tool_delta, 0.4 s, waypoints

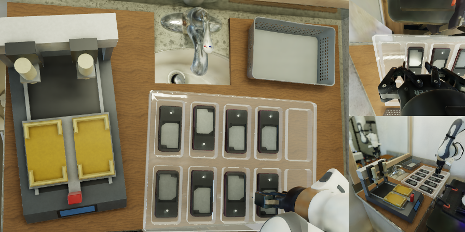R 444 828 -135, -1 100 0, -100 -1 4, 69. Camera 868, 23 97 7, 97 -23 0

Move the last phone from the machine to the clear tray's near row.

R496502454500500500501
